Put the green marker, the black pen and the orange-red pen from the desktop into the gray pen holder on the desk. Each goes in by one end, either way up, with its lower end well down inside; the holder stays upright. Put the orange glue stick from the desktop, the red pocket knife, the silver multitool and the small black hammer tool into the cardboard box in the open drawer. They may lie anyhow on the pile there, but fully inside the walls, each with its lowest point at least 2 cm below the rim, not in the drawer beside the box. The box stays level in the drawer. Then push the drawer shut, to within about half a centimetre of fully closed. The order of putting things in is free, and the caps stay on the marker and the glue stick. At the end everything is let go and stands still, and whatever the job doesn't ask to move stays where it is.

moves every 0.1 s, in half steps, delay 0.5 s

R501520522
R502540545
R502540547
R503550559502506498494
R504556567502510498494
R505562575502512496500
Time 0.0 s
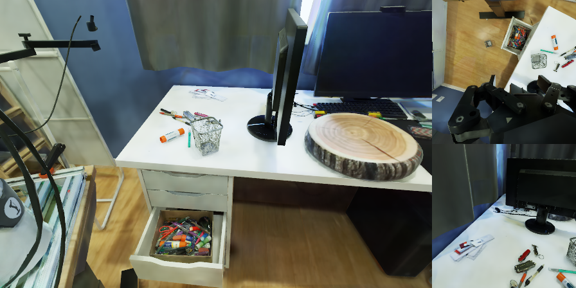C535 R485500367510599490473512596088e382436302

R502550561502510498500
R504552561502512498500
R506552563504516497500
R509556572505518495500
R509546558503516494500
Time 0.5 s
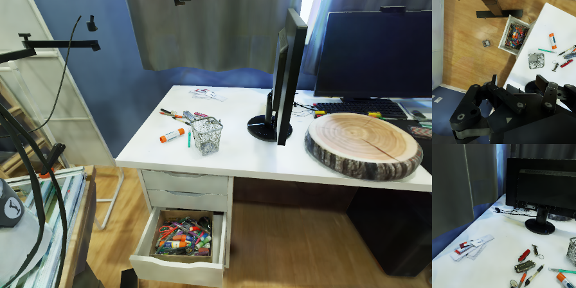C535 R485508376510599490475512596082e387435304

R509548558503516494493
R512550562501518494493
R513554570503520492495
R513544558501516494500
R514546562503518494500
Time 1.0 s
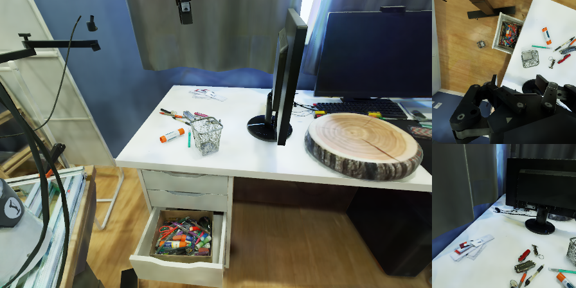C535 R484518388510599491482510598082e394434309

R518546567503520494500
R519552577503522494500
R516542565502518496500
R516546568502518496493
R517548573505518495493
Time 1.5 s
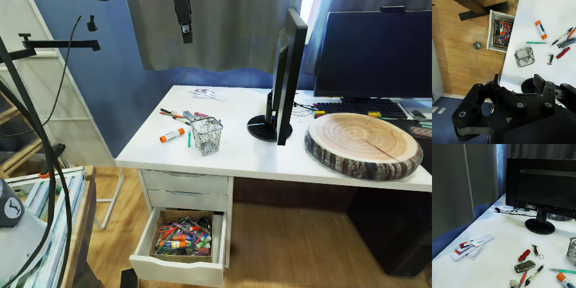C535 R484528398511599492492509599075e402434313

R516554581505520495495
R512544568504516497500
R509548572504518497500
R511550576502520496500
R510556584503522494500
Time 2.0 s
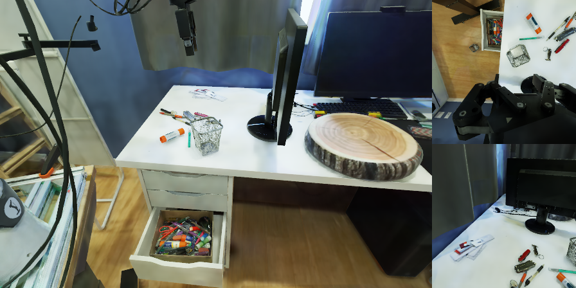C535 R485537408513599491503509600070e412436318

R509546572502516496500
R511550574504516497493
R515552574505518495493
R516556581503522494500
R514546566503518494500
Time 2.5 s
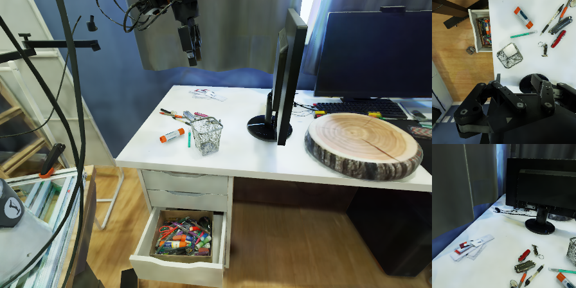C535 R486547419516598491514507599067e424439325

R513552570502518496500
R515554570501520494500
R518558579501522492500
R516548565499518494500
R514550564499518494493
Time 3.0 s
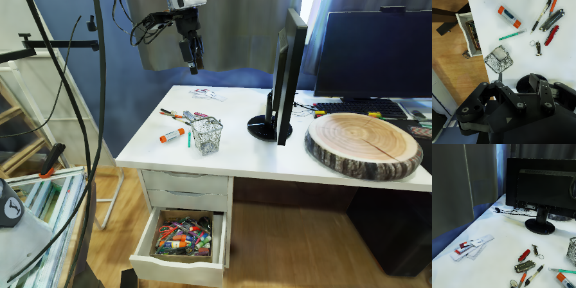C535 R485556431517598491524505597060e434446333

R516552566497520494493
R517556573497522494495
R515546558497518494500
R514550562497516494500
R518554565497516494500
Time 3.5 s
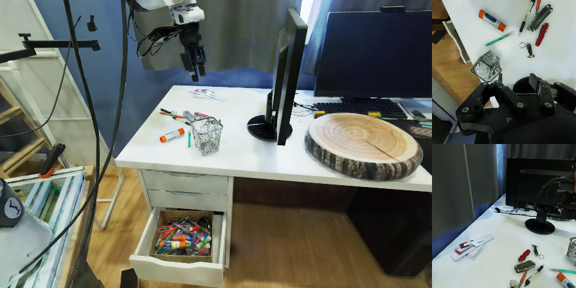C535 R485566443518598491534502594059e441455343

R519558573497518494500
R517546559497516494500
R516550563495512493493
R517548559495510493493
R517546559497510496495
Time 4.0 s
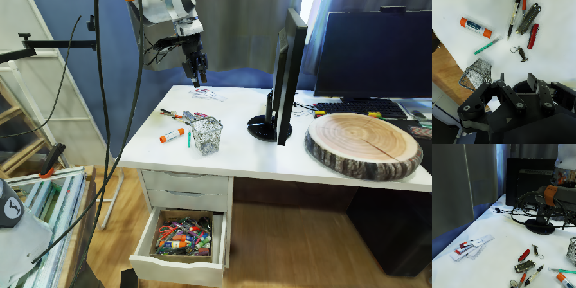C535 R486576454519598490543501590053e444466353

R515542554497508496500
R515534542497508496500
R516526534497506496500
R515520528497506496500
R515516524497504496500
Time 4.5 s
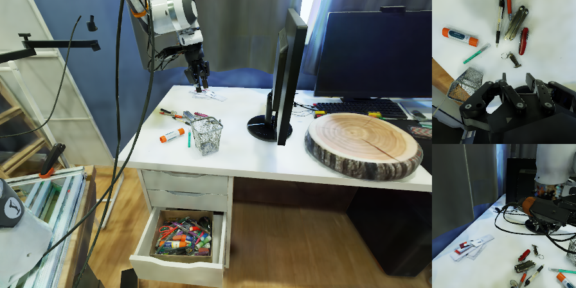C535 R486585464520597488549500587046e444479362

R513514522497502496500
R512514518497502496500
R512514516495502495500
R510512513495500495500
R511510511495500495500
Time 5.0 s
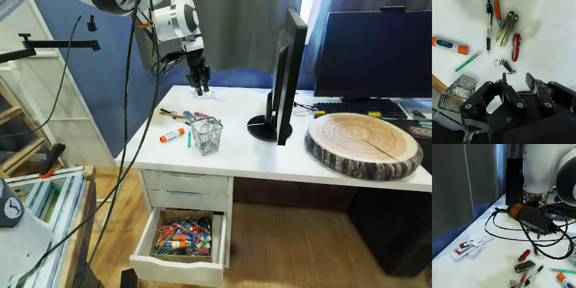C535 R487591471520597488551500586046e443490369

R511506507
R512502503
R512500500
R510498497
R511498495496496498500
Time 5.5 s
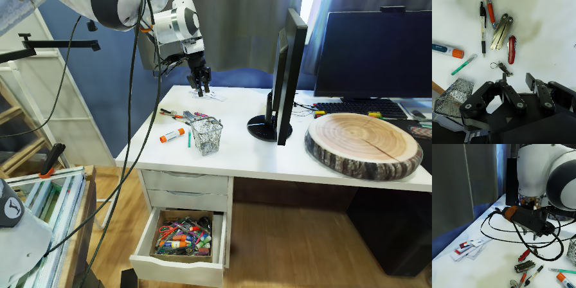C535 R487593475520597488553500585046e442496371

R509498495494496497500
R506498497
R504500499
hold
hold
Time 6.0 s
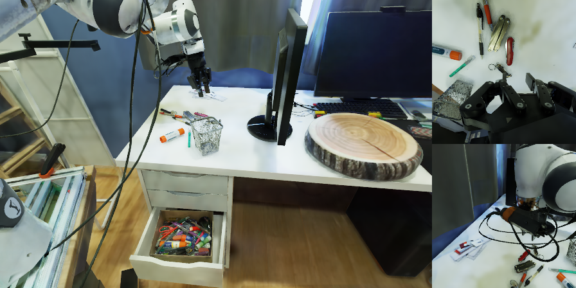C535 R487594476521597488553500585046e441499373

hold
hold
hold
hold
hold
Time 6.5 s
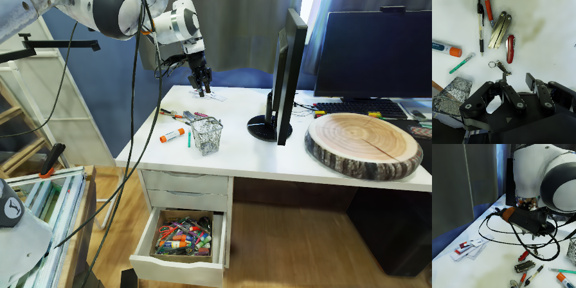C535 R488594476522596486552501585046e440500373

R492516501503502504500
R485534506505502507500
R476562511512502518500
R467582520519502527500
R465596524524504535493
R465598522525504539493
R471586519522504533495
R478572517521504527500
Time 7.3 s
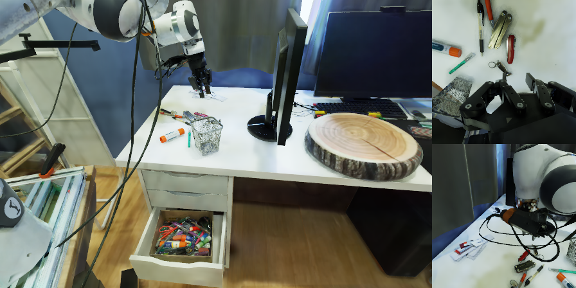C535 R488596475522597485552501585046e440501373

R480552518516504520500
R480538518512502516500
R481526520511502511500
R483520520511504509500
R485518520509504509500
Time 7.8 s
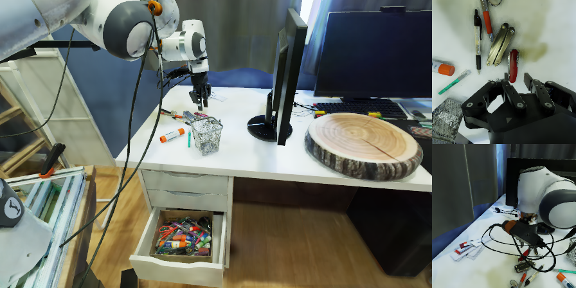C535 R485613477507600493552502585038e444509372

R488516519509504507500
R487512521509504507500
R485510520509502507500
R485506520509502507500
R486502518507502507500
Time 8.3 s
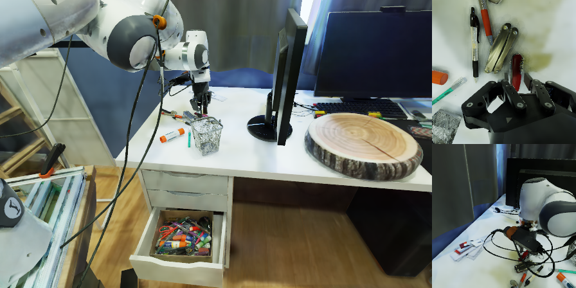C535 R484620476503600496552502585038e445513372

R488500519507504507462
R488500519507504507462
R486500516507504507466
R488500515507502507475
R491502511505502505477
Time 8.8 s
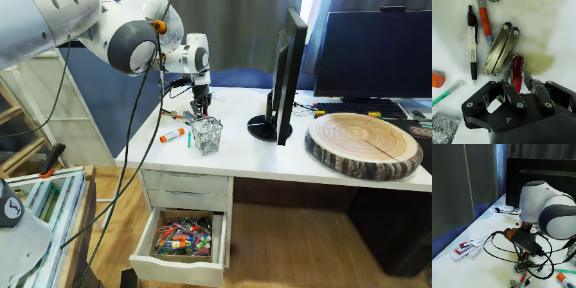C535 R484622477503600496552502585038e445515372

R495502505504500502477
R498502502502500502477
hold
hold
hold
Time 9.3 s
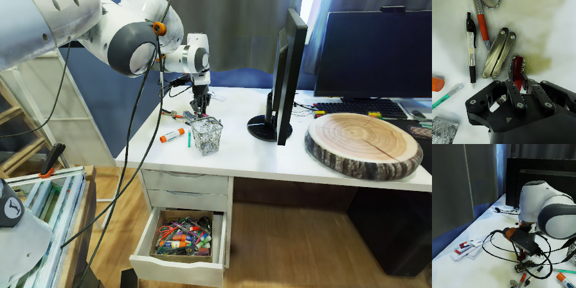C535 R483622479501600498553501585023e445516372

hold
hold
hold
R500490498
R500478498
R500452498
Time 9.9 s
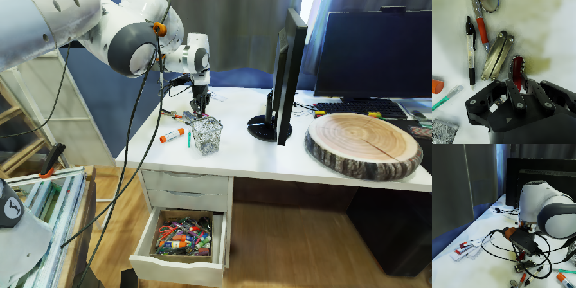C535 R482622479500600500553500584023e445516372

R500428496
R503410494
R501402488
R498422482494500497490
R495446475492498499490
R494468471490500499490
R494480469490500499490
R496482471490500499490
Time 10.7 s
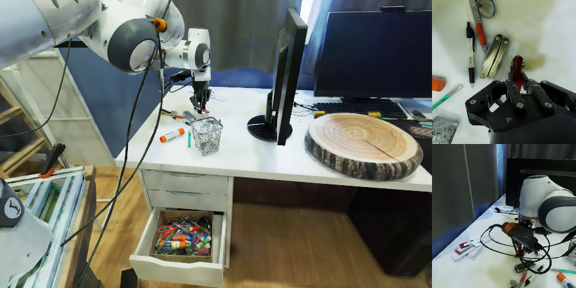C535 R483616482499600503554498584024e446513372

R497480473490500499490
R499478478492500497490
R500482484494502497490
R499490490
R501498492
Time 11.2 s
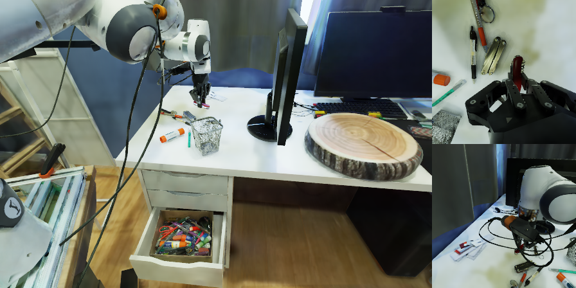C535 R482611482499600503553498585024e446508371

R502506496
R504508500
R503506504
R503502508
R501502510
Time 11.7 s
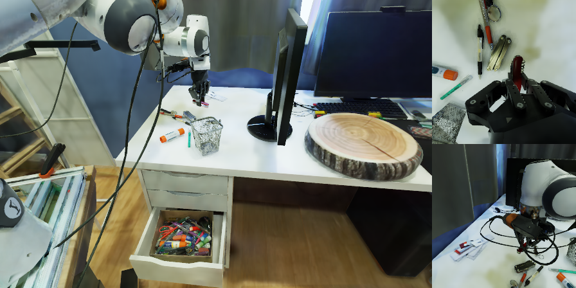C535 R482607479499600500553501585024e447504370

R501502510
R501502510
R501502510
R501502510
R501502510
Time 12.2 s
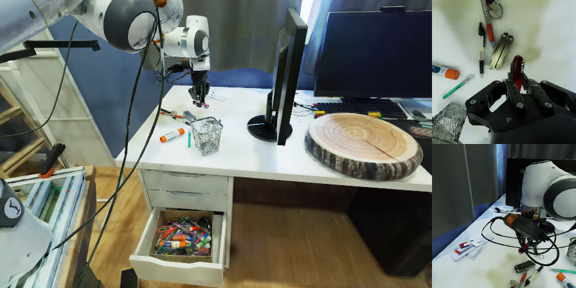C535 R482608478500600499554501584024e447504370

R503502508
R503504504
R503504504
R502506502
R500504502
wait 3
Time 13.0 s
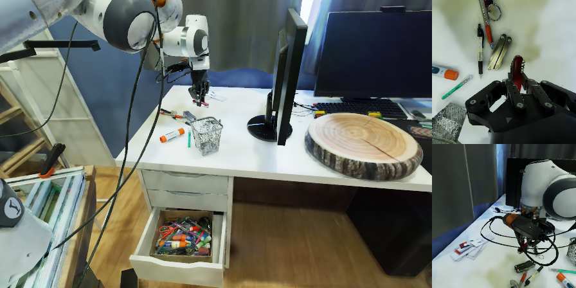C535 R482607479500600499554500584024e447504370

hold
hold
hold
hold
R485496472
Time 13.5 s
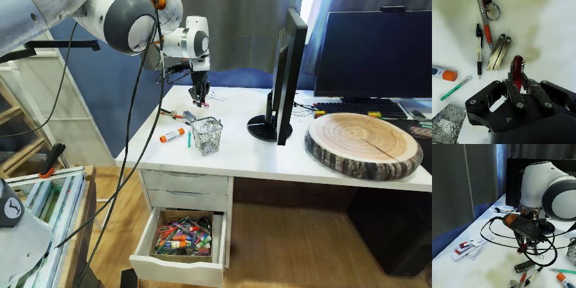C535 R482608479500600500554500584024e447504370

R471490446
R467490439498498500490
R460480414496494500490
R454472400496492500490
R448468387496490500490
R453470395496492500490
R447468391496488500490
R441468390498484498490
R434466385498478498490
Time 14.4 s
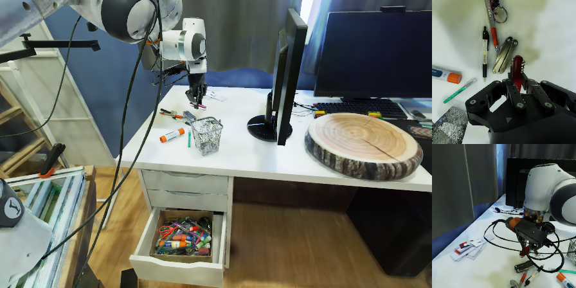C535 R478609476499600501553499585024e448498368

R444468400498480498490
R444468396498474498490
R447466395500468498490
R443466388500462498490
R452470403500468498490
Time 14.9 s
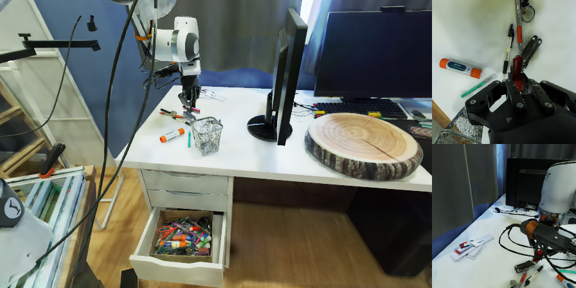C535 R472607462499600501548500588024e450483360

R454466400500466498490
R457464396502462498490
R456464388502458498490
R464466403502464496490
R469466397502464496490
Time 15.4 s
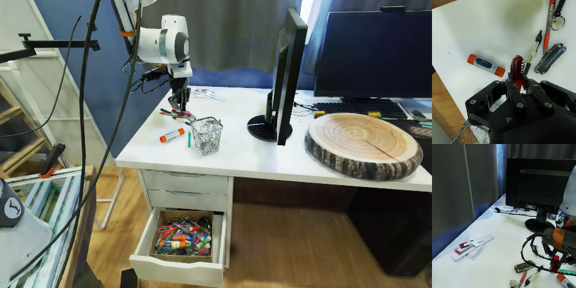C535 R463604448498600500537501593023e450471353

R473464396504460497490
R472460386504456497490
R478464402504464497490
R485464397503464494490
R487462396505462495490
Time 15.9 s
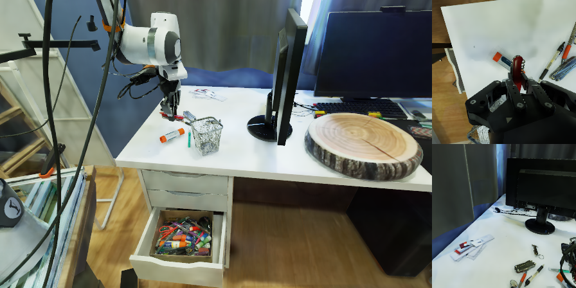C535 R457601434496600501521500598023e448461344

R488460388504460497490
R490464402502466496490
R499464399503466494490
R503462398505464495490
R506462392505460495490
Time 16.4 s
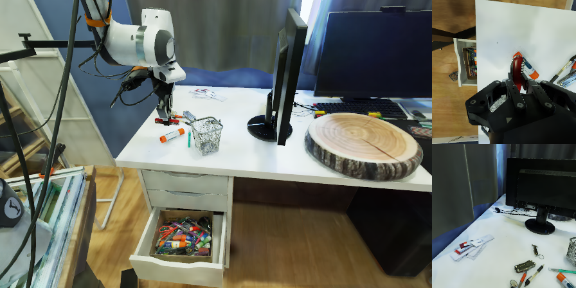C535 R455598420495600503502497600023e446453334

R506468404503466492490
R514472401501466490490
R519474400501464488490
R526472392501460488490
R524482404500466488490
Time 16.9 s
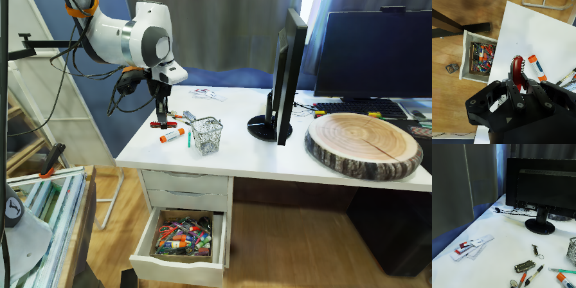C535 R456593406493600506484493598023e441446323

R529496395498464484490
R532510387496462483490
R535518379498458484490e491492446
R529518401498464488490e506496448
R523534414501462492490
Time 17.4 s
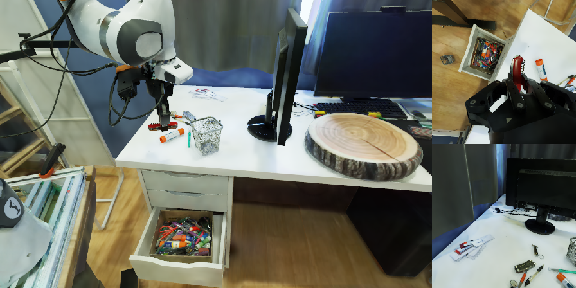C535 R460587394491599511467486593023e432439314

R512548437505460495490
R511564441505456493490
R506554454501464492490
R503568462501460490490e568528519
R498584469501456492490
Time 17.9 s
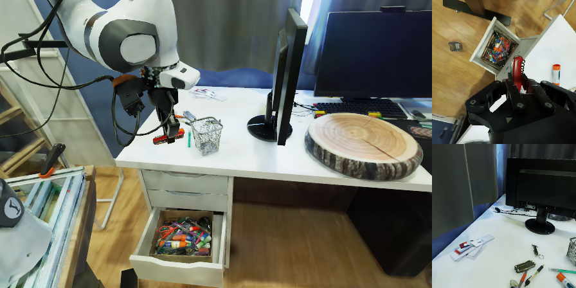C535 R467587377496599509451490587023e425437309

R491598479503454494490e606554541
R485586488502462496490e590550541
R484596496502462496490e591560566
R486602502500462496490
R485606508500460496490
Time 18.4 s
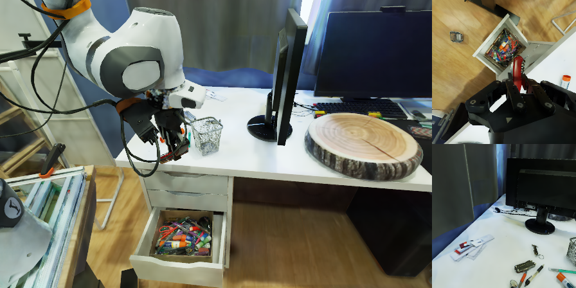C535 R472595368497599511437490577023e433439309

R484586512500468498490
R486586512500468498490
R487590510500466498490
R487598508500460496490
R485582506500464498490
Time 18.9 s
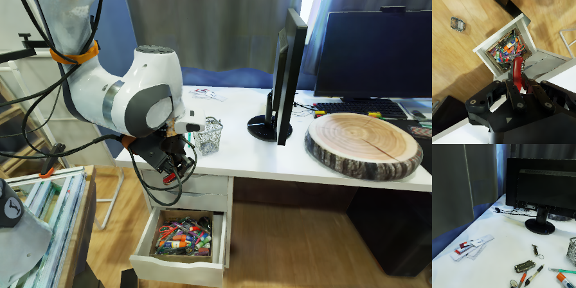C535 R472610364499599512422492562023e446448318

R481588506500464500490
R483592506500466500490
R485598504500464498490
R483584504502470500490
R481590504500474500490
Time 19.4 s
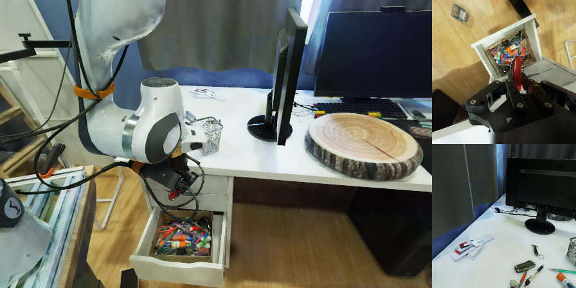C535 R472626365500599511412495548023e454461336

R481594506500476500490
R483602504500476498490
R481586506502480500490
R479590503502482500490e512594530
R481594504500486500490e516596520
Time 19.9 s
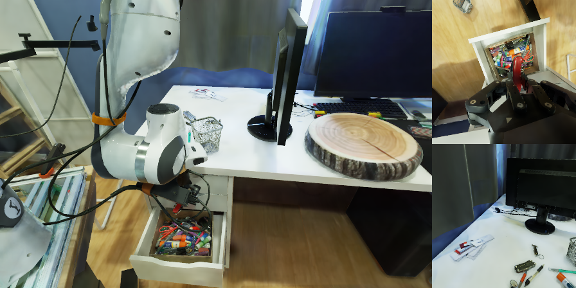C535 R472641365501600510406497533023e456476350

R481600504502486502490
R475584509501488504490
R472588511503492504490e513590506
R474592511503494504490
R472602513503496504490
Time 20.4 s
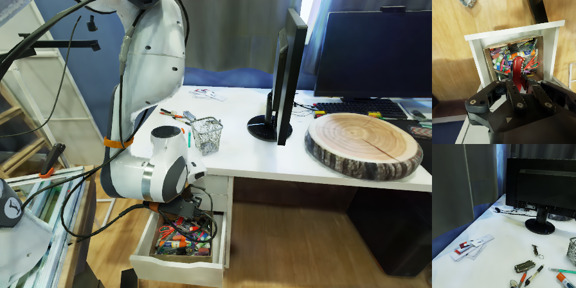C535 R473656364502600508403500524024e457493359

R472588513505496505490
R470592512505496505490
R470590512505496505490
R472586513505496505490
R472578513505496505490
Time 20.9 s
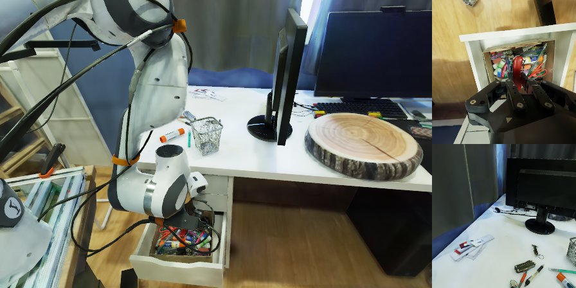C535 R474671363503600506402502521024e459507361

R472556513505498505490e517552476
R472548511505498505490e519542474
R470540512505498507490
R470534510505498509490
R473532507503498508490
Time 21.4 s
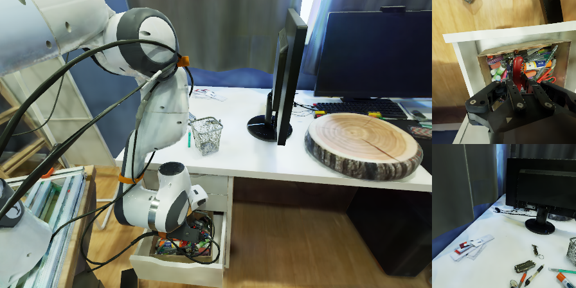C535 R473686364504600506402503520024e459522362

R473530505503498508490
R471524504503498508490
R469522506501498508490
R467522506501500508490
R467524506501500508490
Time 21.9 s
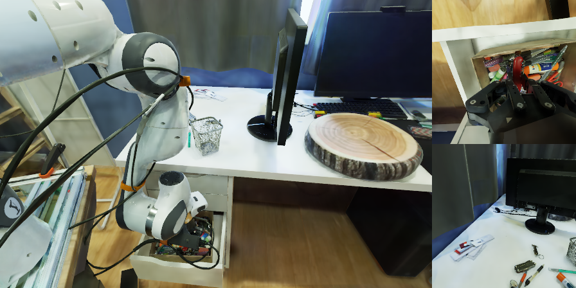C535 R473694364505600507402503519024e459529360

R467520506501500508490
R467516504501498508514
R469512504501498508514
R469508504501500508514
R469506504501500508506
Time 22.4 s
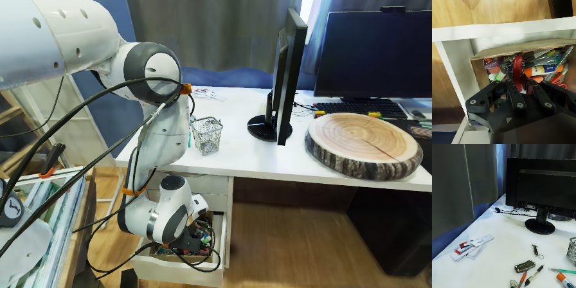C535 R474697364505600508402503519024e459533359

R469506504501500508500
R471506502499500508500
R480504499
R490500497
R496498498
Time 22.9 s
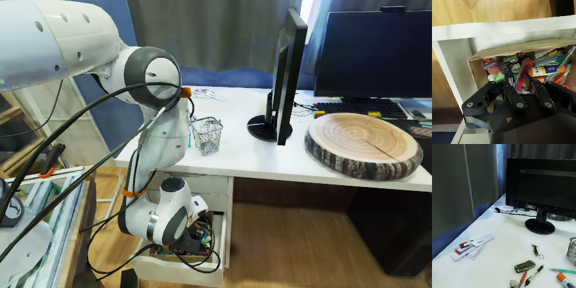C535 R474698365505600508402503519038e459534358

hold
hold
hold
hold
hold
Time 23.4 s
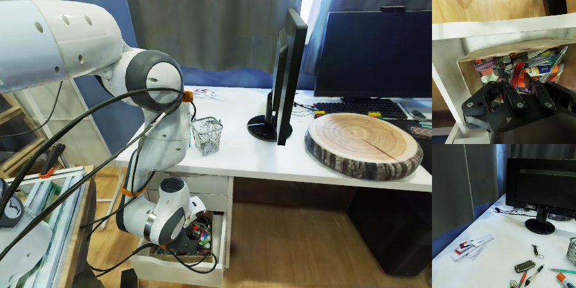C535 R470699365501600509402500519038e461535357

hold
hold
hold
hold
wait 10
R502470498
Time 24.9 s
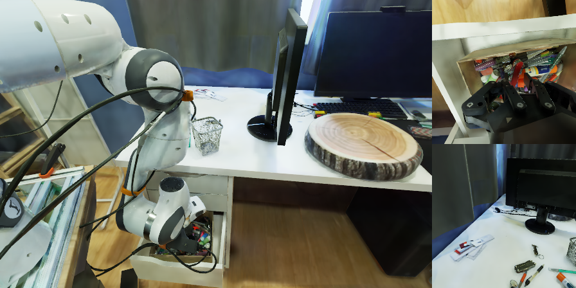C535 R470699365501600508402500519038e461533357

R502438498
R502392498
R504356500
R502332500
R498318500
R492314499
R488314500
R486316502
R485318506e467310445
